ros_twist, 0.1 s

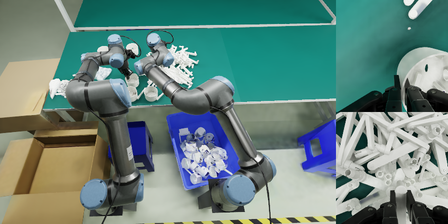R 854 12 75, 28 -15 -95, -15 -98 11, 16. L 770 263 52, -4 -6 -100, -57 -82 7, 5. Camera -91 -3 1043, 50 -1 -87, -3 -100 0

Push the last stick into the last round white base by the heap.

right_twist: {linear: {x: -0.085, y: -0.057, z: 0.080}, angular: {x: 0.02, y: -0.11, z: 0.40}}
right_gripper: {position: 0.000}
left_twist: {linear: {x: -0.055, y: -0.137, z: 0.144}, angular: {x: -0.13, y: 0.16, z: -0.07}}
left_gripper: {position: 0.000}
